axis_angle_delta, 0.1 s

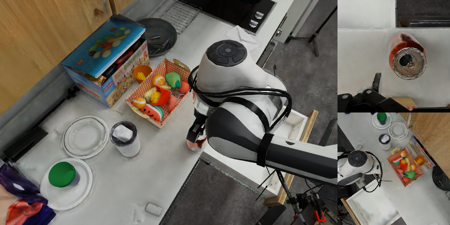R 650 98 368, -1 0 -100, -28 96 0, 88. Camera 514 348 1004, 34 -29 -89, -64 -77 0

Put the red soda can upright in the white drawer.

position: 0.1 0.0 -0.2; rotation: -0.57 0.66 0.49 0.3
